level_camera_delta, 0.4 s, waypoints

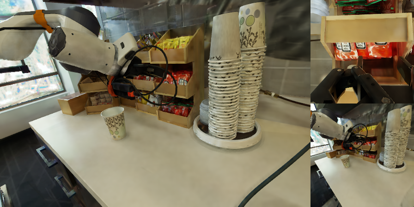R -1 125 583, 65 43 62, -69 0 72, 58. Camera 338, -5 38 92, 99 12 0

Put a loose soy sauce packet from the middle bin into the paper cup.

R528528539499498501499
